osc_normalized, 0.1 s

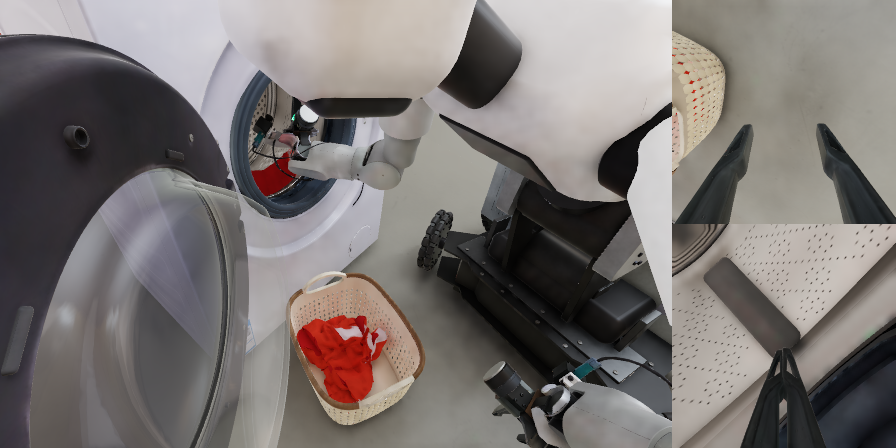R 82 -471 525, -19 -69 70, -4 72 69, 0. L -5 174 196, -4 -31 -95, -32 91 -28, 41. Camera 320 233 738, -34 -71 -62, -90 44 0

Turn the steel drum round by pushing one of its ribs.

[-0.035, -0.062, 0.014, 0.017, 0.077, -0.172, 1.00, 0.000, 0.000, 0.000, 0.000, 0.000, 0.000, -0.99]
